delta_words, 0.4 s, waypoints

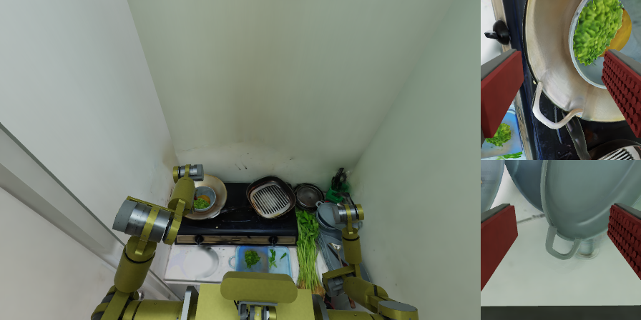R 552 1141 528, 27 92 27, 18 -33 93, 61. L -235 1024 583, 0 98 19, 8 -19 98, 55. Camera 1361, 0 76 65, 100 0 0

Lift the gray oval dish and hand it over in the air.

R left 7 down 4 away 1 tipaway 1 cw 2 tipleft 1 open 1 L down 2 near 3 tipaway 0 open 1
